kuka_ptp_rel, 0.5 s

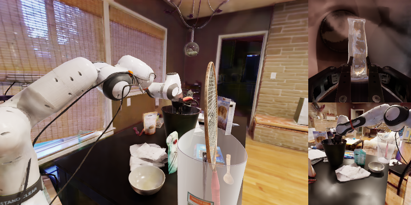R joints -16 53 23 -63 -21 136 -108, 868 -17 205, 40 2 -92, 82 44 36, 26. Camera -6 -596 531, 71 68 -20, 70 -72 2

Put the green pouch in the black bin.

PTP_REL {A1 2.36, A2 7.33, A3 -0.90, A4 7.30, A5 -1.46, A6 -0.29, A7 -4.69}
GRIP(0.4)
